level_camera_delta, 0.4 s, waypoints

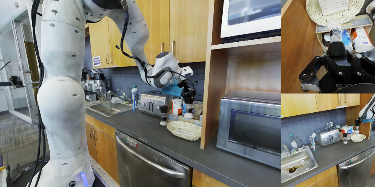R 296 178 745, 56 73 39, -56 -1 83, 54. Camera 421, -1 18 98, 100 3 0

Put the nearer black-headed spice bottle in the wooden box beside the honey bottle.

R565497522504500492459
